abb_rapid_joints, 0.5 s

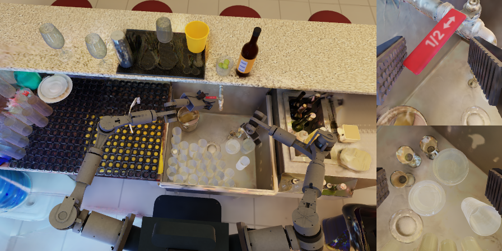R joints -35 61 31 -81 48 84 108, 540 -352 300, 25 -24 -94, -76 -65 -4, 78. L joints 1 85 4 -56 -73 19 -33, 680 -86 458, 48 -62 -62, -79 -62 1, 52. Camera 20 -3 1602, 39 2 -92, 7 -100 1
T_ROB_R: MoveAbsJ [-35.2,61.0,30.9,-81.2,48.3,83.8,108.2], vmax, fine, tool0;
T_ROB_R: g_MoveTo 78.3;
T_ROB_L: MoveAbsJ [0.9,85.3,4.4,-56.2,-72.7,19.4,-33.4], vmax, fine, tool0;
T_ROB_L: g_MoveTo 52.2;

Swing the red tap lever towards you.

T_ROB_R: MoveAbsJ [-35.0,61.6,30.9,-81.0,48.1,83.9,108.3], vmax, fine, tool0;
T_ROB_R: g_MoveTo 80.2;
T_ROB_L: MoveAbsJ [-9.3,96.3,6.4,-53.5,-76.8,36.7,-45.3], vmax, fine, tool0;
T_ROB_L: g_MoveTo 54.4;
